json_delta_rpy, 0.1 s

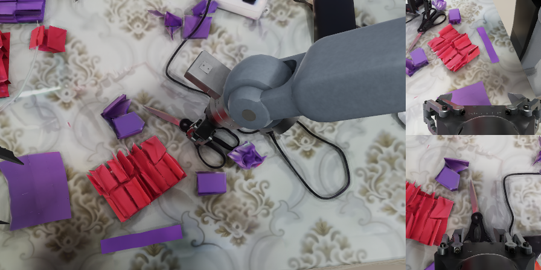R 430 -8 59, 22 26 -94, 76 -65 0, 53. L 315 309 126, -11 -49 -86, -98 22 0, 99. Camera 107 19 925, 33 -4 -94, -11 -99 0

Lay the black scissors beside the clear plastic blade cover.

{"right": {"position": {"x": 1.2, "y": 2.2, "z": -5.9}}, "left": {"grip": 0.97}}
